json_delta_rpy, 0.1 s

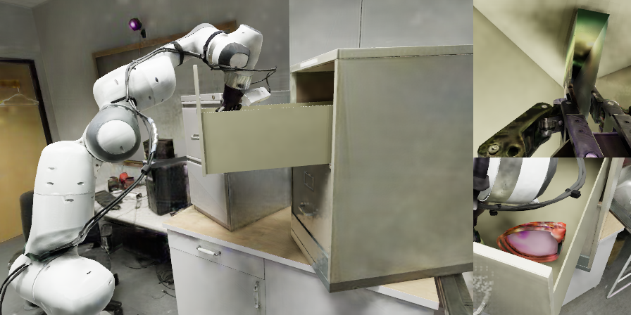R 589 -22 553, 13 47 -87, -99 0 -14, 20. Camera -170 -598 659, 80 55 -23, 56 -83 -5

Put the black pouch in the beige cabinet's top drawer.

{"arm": {"grip": 0.00}}
